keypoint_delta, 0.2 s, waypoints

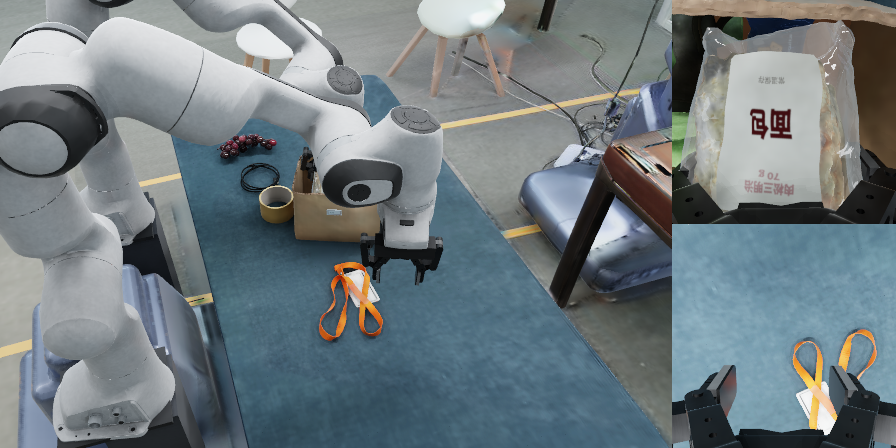R 105 779 657, 0 100 0, -100 0 8, 60. L -17 889 1053, -10 96 26, -100 -10 0, 80. Camera 1020, 0 70 71, 100 0 0

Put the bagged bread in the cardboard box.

R500500500505500500496500500 L498519499501501501501500501
